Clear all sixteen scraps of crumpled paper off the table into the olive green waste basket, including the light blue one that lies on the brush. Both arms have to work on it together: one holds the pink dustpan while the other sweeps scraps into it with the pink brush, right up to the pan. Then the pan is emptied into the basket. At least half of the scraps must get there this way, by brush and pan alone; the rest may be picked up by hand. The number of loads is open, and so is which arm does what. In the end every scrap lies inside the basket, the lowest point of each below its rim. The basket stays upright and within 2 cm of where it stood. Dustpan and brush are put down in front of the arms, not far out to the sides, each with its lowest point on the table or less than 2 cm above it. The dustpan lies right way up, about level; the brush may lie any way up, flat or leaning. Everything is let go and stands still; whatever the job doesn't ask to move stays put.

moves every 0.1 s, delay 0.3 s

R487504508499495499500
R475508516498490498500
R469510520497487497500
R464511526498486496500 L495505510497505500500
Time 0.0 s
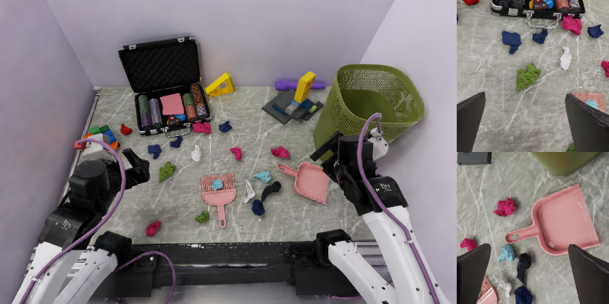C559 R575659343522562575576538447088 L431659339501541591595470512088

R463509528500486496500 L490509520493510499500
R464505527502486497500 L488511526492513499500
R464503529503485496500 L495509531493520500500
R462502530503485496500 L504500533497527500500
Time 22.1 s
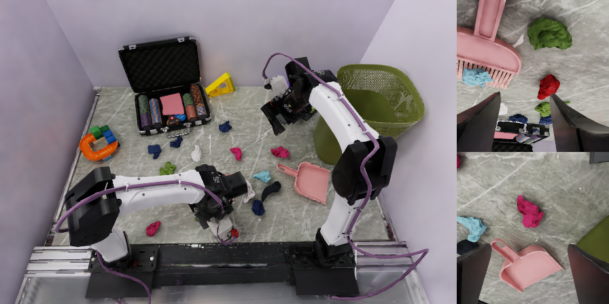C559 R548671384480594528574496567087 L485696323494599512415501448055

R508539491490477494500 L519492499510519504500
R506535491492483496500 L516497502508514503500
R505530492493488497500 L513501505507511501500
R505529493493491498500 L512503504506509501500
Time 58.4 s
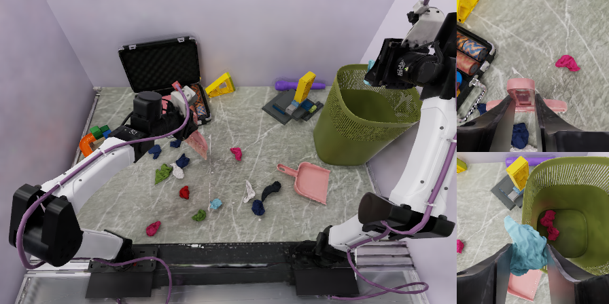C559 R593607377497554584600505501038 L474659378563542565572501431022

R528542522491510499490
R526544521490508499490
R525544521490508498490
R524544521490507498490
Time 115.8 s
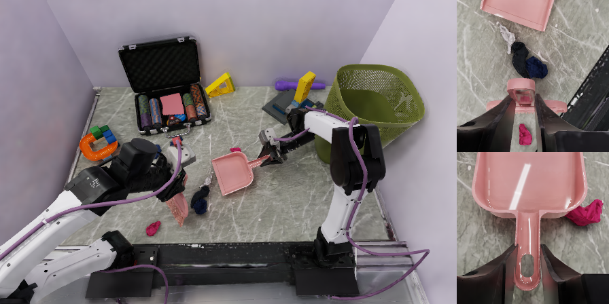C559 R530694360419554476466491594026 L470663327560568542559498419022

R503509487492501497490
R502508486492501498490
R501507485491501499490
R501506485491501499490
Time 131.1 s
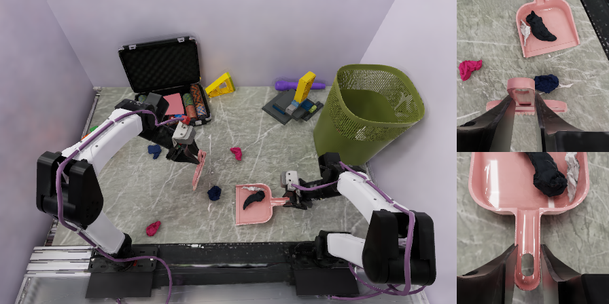C559 R548699326424565502499497600026 L483667348588543478474505404022

R498504500501500500490 L529502473497500499490
R498504500 L529497475498497499490
R498504500 L525501476496496500490
R498503499 L529503477496492502490
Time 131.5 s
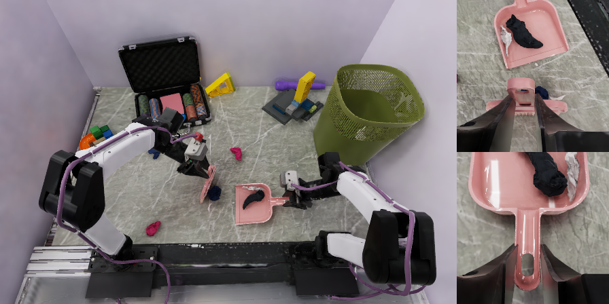C559 R548699326424565502499496600026 L491675339586542472467503406022

R499502500 L531505483496487503490
L533506488497482503490
L535503493497478502490
L535500503498476501490
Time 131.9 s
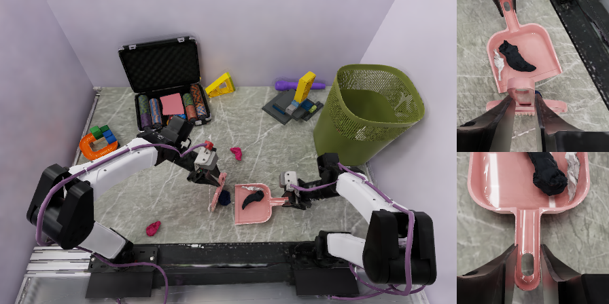C559 R548700326424565502499496600026 L500673331588540473469503405022

L535499509498475501490
L539498511499478501490
L543499510499480501490
L536502511499484501490
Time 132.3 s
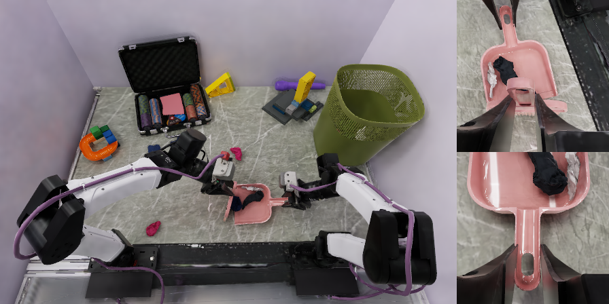C559 R548700326424565502499496600026 L509673326590541481479501402022

L515492514499486501490
L492480516500489500490
L476469513500491500490
L477470510500493500490
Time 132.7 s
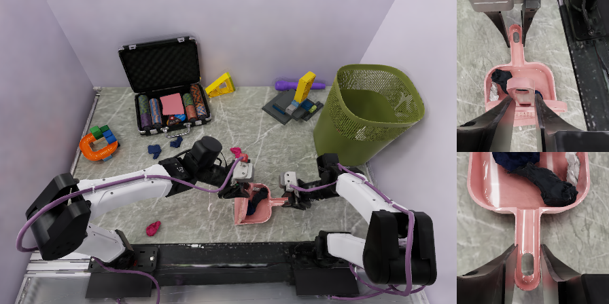C559 R548700326424565502499496600026 L520672325591541491490501401022

L471475507501495499490
L465486503
L460496502498499502490
L455501502498500503490
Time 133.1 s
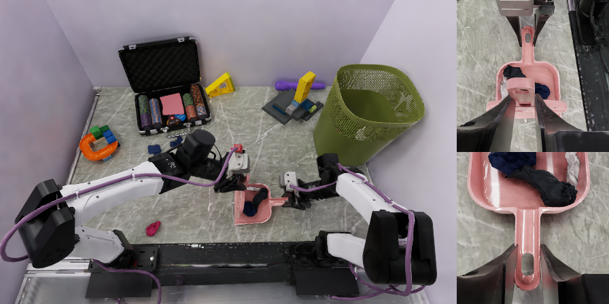C559 R547700326424565502499496600026 L515664329592540498497501400022

L455507497497501503490
L457512495496502504490
L468514492496502504490
L476508492496503503490
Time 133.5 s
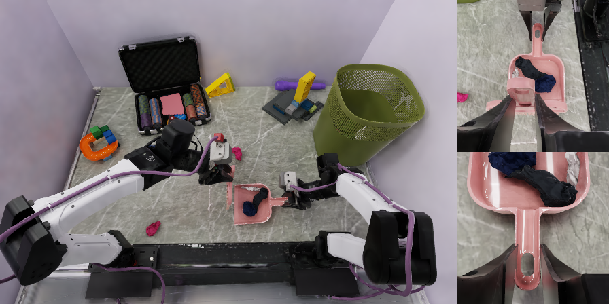C559 R547700326424565502499496600026 L504658332592538502501503400022

L482504491497503503490
L482500494497503502490
L484495496
L488491497
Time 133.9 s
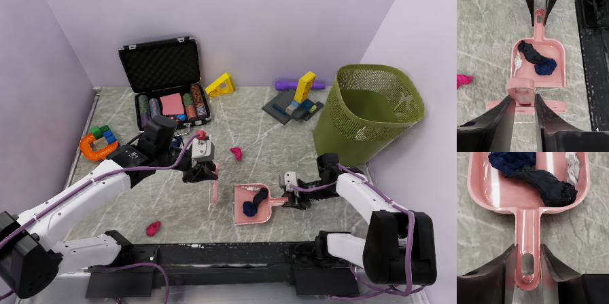C559 R547700326424565502499496600026 L495658332592540501500502400022

L491492496
L491494496
L491495497
L491495498
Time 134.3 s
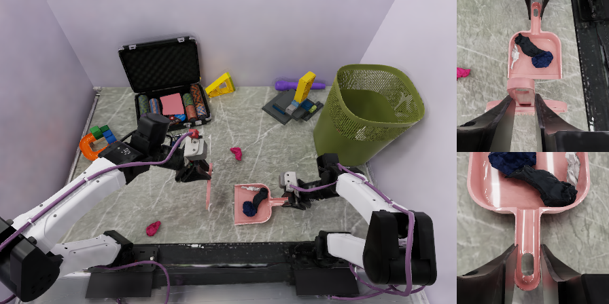C559 R547700326424565502499496600026 L490656332591541500499501400022

L493495497
L495497497
L497499497
L499500497
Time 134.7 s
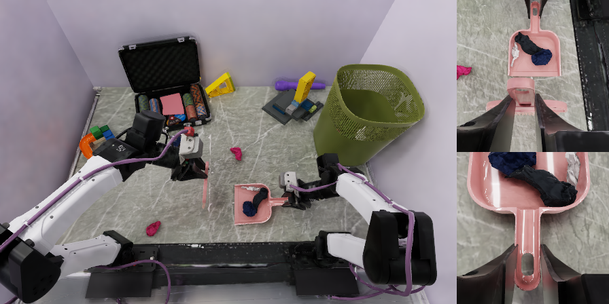C559 R547700326424565502499496600026 L488654332591541499499501400022

L499500498
hold
hold
hold
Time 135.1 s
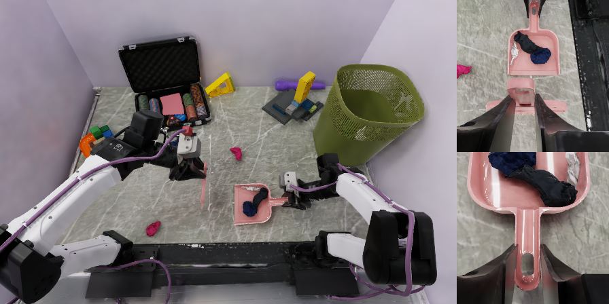C559 R547700326424565502499496600026 L487654332591541499498501400022

hold
hold
hold
hold
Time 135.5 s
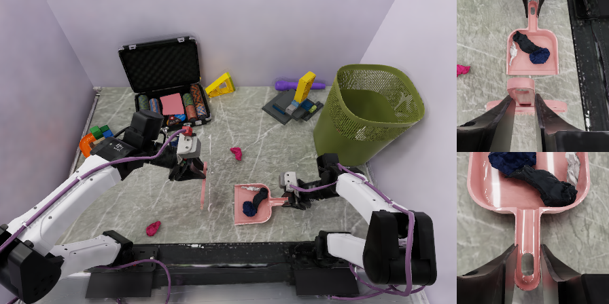C559 R547700326424565502499496600026 L487654331591541498498500400022

R499487500500500501490
R498474499500500503490
R500459503500502505490
R503449506500504507490
R505445506498507508490
R502458501497506508490
R503460500496508508490
